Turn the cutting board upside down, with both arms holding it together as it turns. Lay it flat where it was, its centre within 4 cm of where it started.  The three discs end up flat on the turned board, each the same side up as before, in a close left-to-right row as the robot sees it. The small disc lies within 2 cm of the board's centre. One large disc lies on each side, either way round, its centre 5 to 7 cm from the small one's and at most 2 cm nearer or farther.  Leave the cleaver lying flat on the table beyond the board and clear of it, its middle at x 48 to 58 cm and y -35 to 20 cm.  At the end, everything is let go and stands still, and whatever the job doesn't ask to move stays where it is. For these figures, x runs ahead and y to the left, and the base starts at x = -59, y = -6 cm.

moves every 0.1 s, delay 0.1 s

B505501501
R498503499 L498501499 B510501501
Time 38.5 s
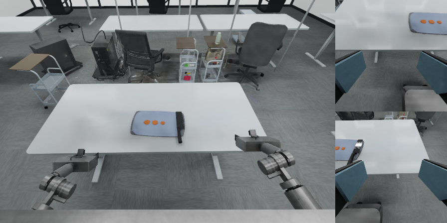C546 R596672368500567574600499501082e602635252 L395689351498571571600501501082e393637237 E500547

R498503499 L498500499 B515502501
B518503501
B518503500
B518503501
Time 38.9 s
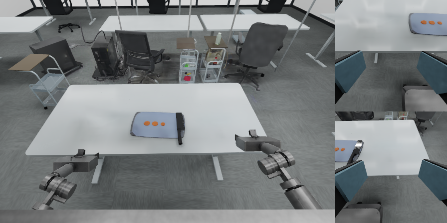C546 R599670367500567574600499501082e605632251 L399686351498571571600501501082e397634236 E500547

B518503501
B518503501
B519503501
B519503500
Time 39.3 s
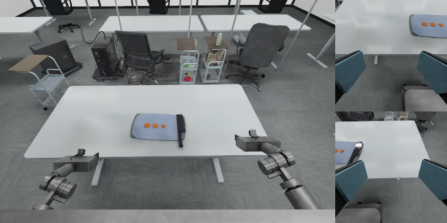C547 R596671364501567574600499499082e600633248 L395687350499571571600501500082e392635236 E500547

B519503500
B519503501
B518503501
B518503501
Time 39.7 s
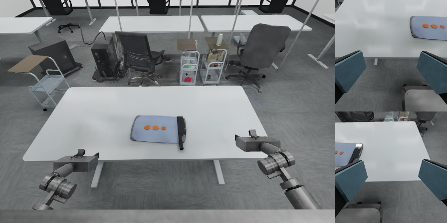C547 R597672369500567574600499501082e603634253 L397689353498571571600501501082e395637238 E500547

B518503501
B519504501
B519504501
B519504501
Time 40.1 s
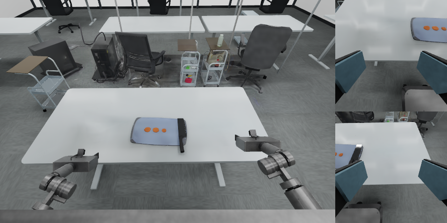C547 R596673373499567574600499501082e603635257 L396690355497571571600501502082e395638240 E500547

B519503500
B518503500
B518503501
B518503501
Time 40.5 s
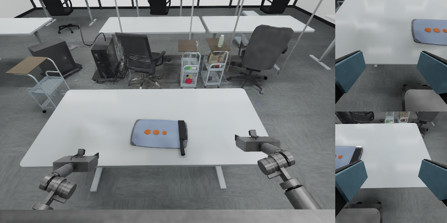C547 R599674366499567574600499501082e606635250 L399690348498571571600501502082e397638233 E500547

B519503501
B519503501
B519503501
B519503500
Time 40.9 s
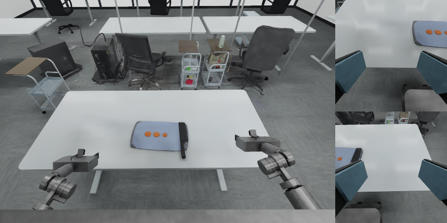C547 R598670367500567574600499501082e604632251 L398687350498571571600501502082e396635235 E500547

B519503500
B518503501
B518503501
B518503501
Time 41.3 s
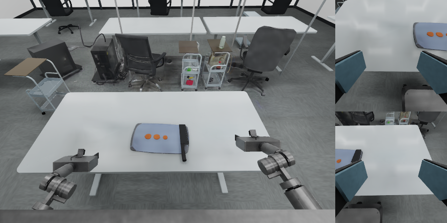C547 R602674371500567574600499501082e608636255 L401691354498571571600501502082e400639239 E500547

B519503501
B519504501
B519504501
B519504501
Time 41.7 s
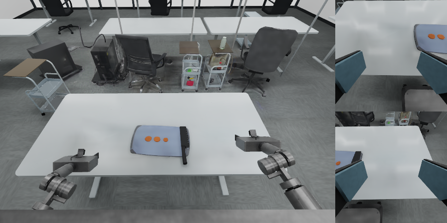C546 R598672365500567574600499500082e603634249 L397688349498571571600501501082e395636235 E500547

B518503500
B518503501
B518503501
B519503501
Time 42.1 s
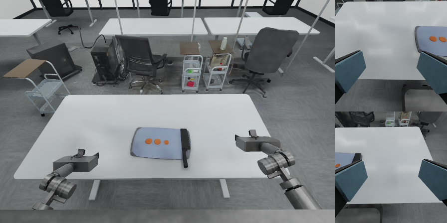C547 R602675368500567574600499500082e607637251 L401692352498571571600501501082e399640237 E500547

B519503500
B519503501
B519503501
B518503501
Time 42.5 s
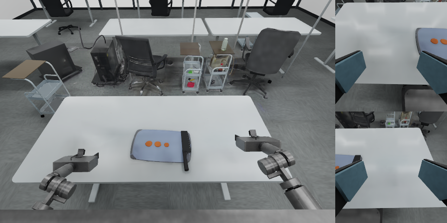C547 R598672372500567574600499501082e604634256 L398689355498571571600501502082e396637241 E500547

B518503500
B518503500
B519503501
B519503501
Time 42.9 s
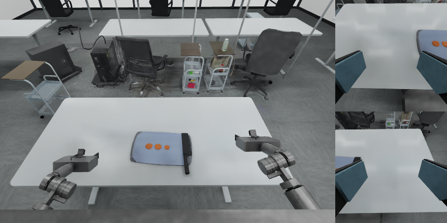C547 R600673368501567574600499500082e604635252 L399690353499571571600501500082e396637238 E500547

B519503501
B519503501
B519504500
B519504500
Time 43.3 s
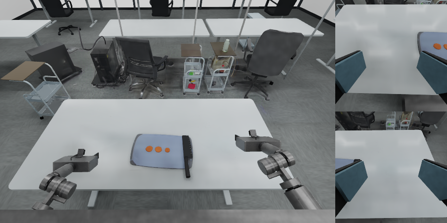C547 R601673368500567574600499501082e606635252 L400690351498571571600501501082e398637237 E500547

B519504501
B518503501
B518503501
B518503501
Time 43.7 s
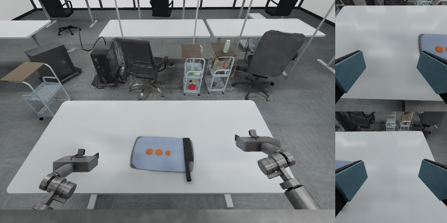C546 R595672371500567574600499501082e601634255 L395689354498571571600501502082e393637239 E500547

B518503501
B519503501
B519503501
B519503500
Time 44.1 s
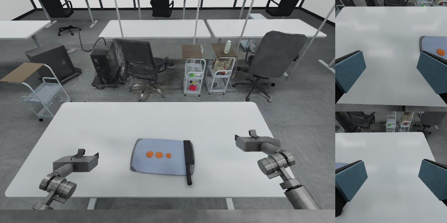C546 R597675365500567574600499501082e603637248 L396692348498571571600501501082e394639234 E500547

B519503500
B519503501
B518503501
B518503501
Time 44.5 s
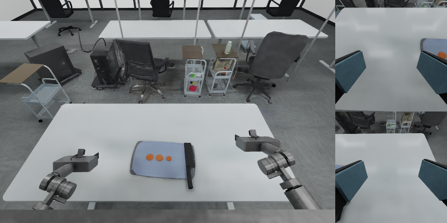C546 R599671370499567574600499501082e606633254 L399687353497571571600501502082e398635238 E500547

B518503501
B519503501
B519503500
B519504500
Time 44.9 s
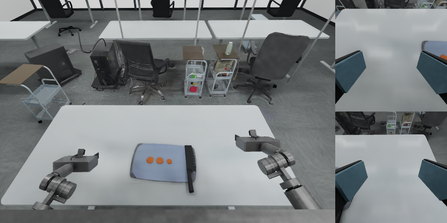C547 R595674370500567574600499501082e601636254 L394691354498571571600501502082e392638239 E500547

B519504501
B519504501
B519503501
B518503501
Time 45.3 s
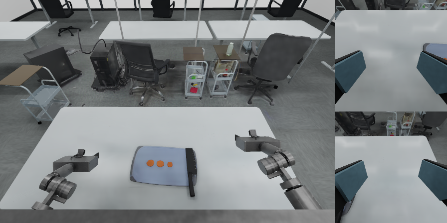C546 R601672368501567574600499500082e605633252 L400688354499571571600501500082e397636239 E500547

B518503501
B518503500
B518503500
B519503501
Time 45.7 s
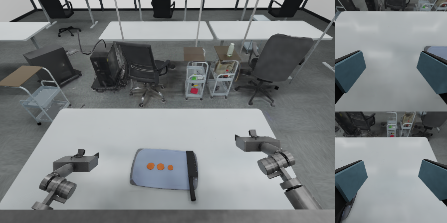C547 R596674371499567574600499502082e604635255 L396690352497571571600501503082e396638237 E500547

B519503501
B519503501
B519503501
B519503501
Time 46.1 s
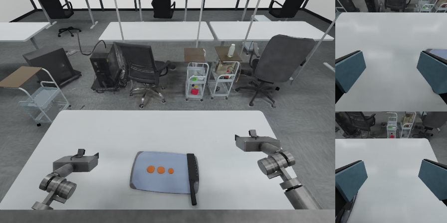C547 R601675367500567574600499501082e607637251 L400692350498571571600501502082e398639235 E500547

B518503500
B518503501
B518503501
B519503501
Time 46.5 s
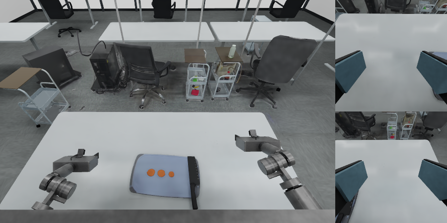C546 R599673367500567574600499501082e605635251 L399690351498571571600501501082e397638236 E500547

B519503500
B519504500
B514503501
B509502501
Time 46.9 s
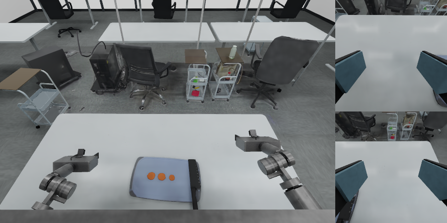C547 R596673367500567574600499501082e603635251 L396690350498571571600501502082e394637235 E500547

hold
hold
hold
hold
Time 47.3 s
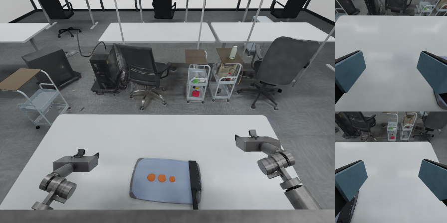C546 R601672369500567574600499501082e607634253 L400688352498571571600501502082e399636237 E500547

R497502498499503503471 L503502500500502500483
R494505496498505506472 L506503501500504500483
R492507495497507508486e504499500 L507503501500506500493
R491508494497508509495e505499500 L507503501500506500500
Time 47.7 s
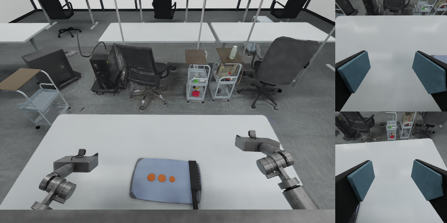C546 R599673368499569573600506496058e605634253 L402689352501571571600501498067e397636238 E500547

R491507494498507508500 L506503501501505500500
R491508494497507509500 L507503501501506499500
R490509494497508510500 L508503501500507500500
R491507495497507509500 L507503501500506500500
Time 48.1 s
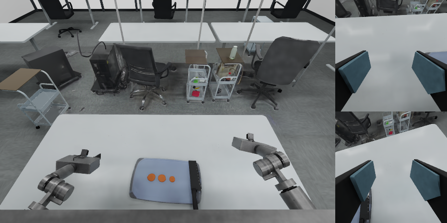C546 R596676366498571570597519483055e604634253 L405690353508570571599500489066e392635238 E500547

R491507494497507509500 L508503501500505500500
R491508494497508509500 L507503501500506500500
R491508495497508508500 L507502502500506500500
R491507495497508509500 L506503502500505500500
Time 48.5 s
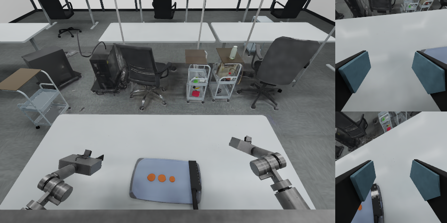C546 R591680363496575567590532470055e599635252 L409692353515570570598500479066e387634240 E500547

R490507494497508510500e499500498 L508503501501506499500
R491507495498507508500e502500498 L507503501500506500500
R491508494498506508500 L507503501500506500500
R490509493497508510500 L508503502501506500500
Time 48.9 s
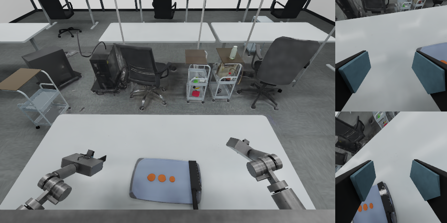C546 R588683361494576564582541460055e596635251 L412693354521570569596499472066e383633242 E500547

R491508495497508509500 L507503501500505500500
R491507495497507509500 L507503501500506500500
R491507494497508509500e502500499 L507503502501507500500
R491507494497507508500e505500499 L507502502501506500500
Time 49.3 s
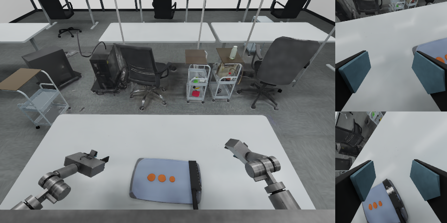C546 R583687358489578562567551447055e593635250 L416695354529569567592499462066e378631246 E500547

R491508494497507508500 L507503501500505500500
R491508494497508509500 L508503501500506500500
R491508494497507509500 L507502501500506500500
R491507495497507508500e503500499 L507503501500506500500
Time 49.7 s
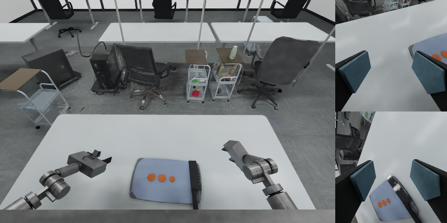C546 R580690356486579560555556438055e592635249 L419696354534569564589498454066e374629250 E500547

R490507495497507508500e505500499 L508503502501506500500
R490508494497507508500 L508503502501506500500
R494506496498505506500 L505502501500504500500
R493505497498504505500 L504502501500504500500
